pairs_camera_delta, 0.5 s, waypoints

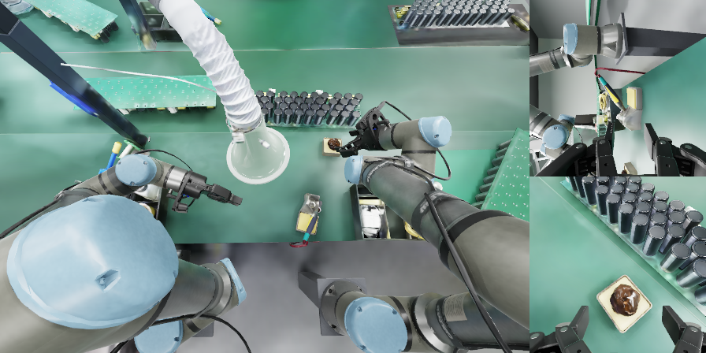R 293 -131 800, -42 -9 90, 68 -69 25, 87. L -89 80 690, 91 38 19, -29 23 93, 40. Camera 807, 0 -34 -94

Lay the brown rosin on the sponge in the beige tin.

R: position x=+19 y=+1 z=-47 rotation rx=+0.2 ry=+0.0 rz=+0.0 grip=+1 | L: position x=+0 y=+0 z=+0 rotation rx=-0.1 ry=+0.0 rz=-0.1 grip=+1
